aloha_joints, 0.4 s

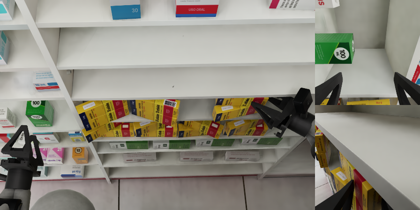R joints 4 42 -28 -67 37 -47 -48, 402 -192 -64, 60 80 -8, 80 -60 -1, 36. L joints 39 50 6 -92 123 11 -47, 339 373 -90, 100 -9 0, 0 0 100, 70. Camera 16 70 810, 40 -1 -92, -3 -100 0
[0.683, 0.877, 0.100, -1.614, 2.138, 0.184, -0.816, 0.77, 0.074, 0.740, -0.483, -1.170, 0.647, -0.824, -0.835, 0.40]

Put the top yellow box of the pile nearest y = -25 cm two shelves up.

[0.690, 0.822, 0.151, -1.610, 2.093, 0.231, -0.787, 0.77, 0.113, 0.802, -0.512, -1.233, 0.653, -0.859, -0.798, 0.22]
